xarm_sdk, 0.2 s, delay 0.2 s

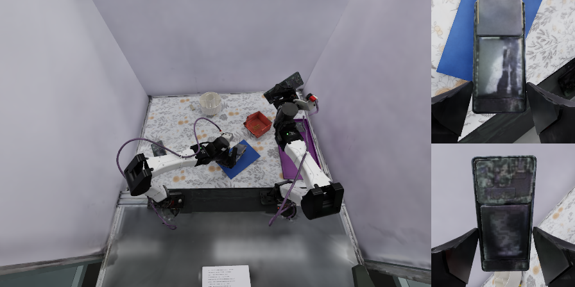R 389 -302 377, 92 -39 9, -17 -58 -79, 76. L 182 -47 113, 37 -52 -77, -48 -81 32, 76. Camera -179 -20 952, 49 4 -87, -3 -100 -6
right.set_servo_cartesian([389.0, -302.0, 376.7, -83.4, -36.9, -117.1])
right.set_gripper_position(695)
left.set_servo_cartesian([182.3, -46.8, 113.2, 157.4, -33.8, -17.7])
left.set_gripper_position(695)

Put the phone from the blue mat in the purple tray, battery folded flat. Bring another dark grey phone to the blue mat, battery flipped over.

right.set_servo_cartesian([379.6, -354.5, 335.1, -116.8, -38.2, -108.5])
right.set_gripper_position(529)
left.set_servo_cartesian([194.4, -70.0, 76.4, 180.6, -53.2, -39.3])
left.set_gripper_position(524)
